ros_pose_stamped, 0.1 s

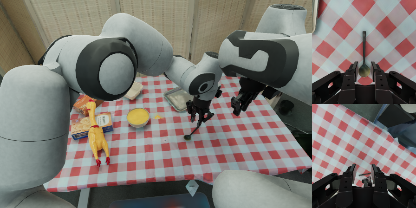R 321 -309 288, 0 0 -100, -54 84 0, 30. L 434 -203 90, -9 8 -99, -70 -71 0, 25. Camera -100 -8 762, 70 -1 -72, -4 -100 -2
right_pose: {position: {x: 0.3208, y: -0.3089, z: 0.2879}, orientation: {x: -0.281, y: 0.960, z: 0.000, w: 0.002}}
right_gripper: {position: 0.0299}
left_pose: {position: {x: 0.4345, y: -0.2030, z: 0.0902}, orientation: {x: -0.923, y: 0.380, z: 0.056, w: 0.022}}
left_gripper: {position: 0.0252}

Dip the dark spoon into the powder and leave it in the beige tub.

right_gripper: {position: 0.0298}
left_pose: {position: {x: 0.4344, y: -0.2029, z: 0.0554}, orientation: {x: -0.924, y: 0.379, z: 0.053, w: 0.019}}
left_gripper: {position: 0.0255}
